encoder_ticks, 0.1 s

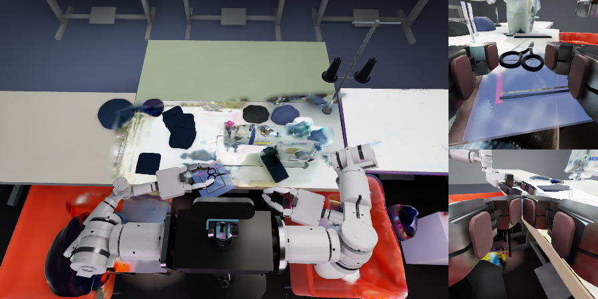R joints -22 75 57 95 -84 -122 -23, 289 -187 102, 36 92 -17, 93 -36 0, 17. L joints -74 -58 110 -109 -111 45 92, 419 88 36, 31 -94 -13, -95 -31 0, 73. Camera -129 -10 1393, 46 2 -89, 2 -100 -1
1795,2901,2697,3124,1096,662,1786,17,1203,1389,3299,810,789,2561,3097,73

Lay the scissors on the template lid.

1795,2901,2697,3124,1096,662,1786,17,1205,1399,3298,815,773,2561,3108,72
